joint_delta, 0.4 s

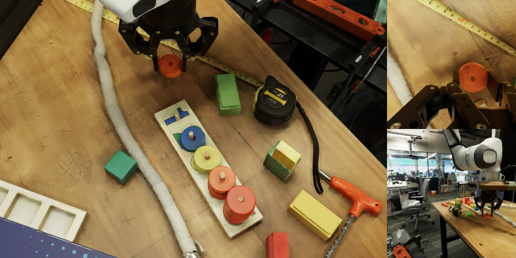R joints -10 9 1 -137 2 146 -50, 499 -73 37, 0 0 -100, -64 77 0, 36. Camera 777 203 560, -36 -29 -88, -66 75 2

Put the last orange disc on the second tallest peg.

R528470522547495421450482
